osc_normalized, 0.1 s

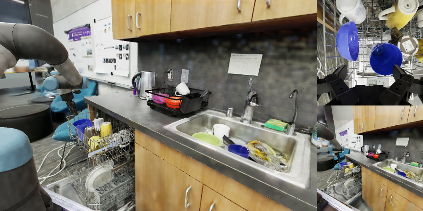R 620 500 645, 18 -15 -97, -43 -90 6, 85. Camera -139 -396 1021, 90 32 -28, 35 -94 4

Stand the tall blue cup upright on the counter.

[0.002, 0.000, 0.003, 0.000, 0.000, 0.000, -0.91]
